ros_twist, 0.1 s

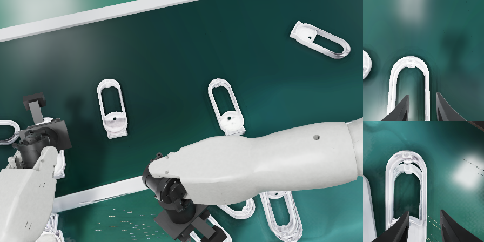R 335 -73 81, -31 -20 -93, -50 86 -2, 36. L 660 199 57, 62 0 -78, 1 -100 0, 30. Camera 166 -3 1008, 42 -11 -90, -25 -97 0

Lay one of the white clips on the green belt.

right_twist: {linear: {x: -0.026, y: -0.015, z: -0.114}, angular: {x: 0.00, y: 0.00, z: 0.00}}
right_gripper: {position: 0.036}
left_twist: {linear: {x: -0.041, y: 0.025, z: 0.191}, angular: {x: 0.00, y: -0.47, z: 0.04}}
left_gripper: {position: 0.036}
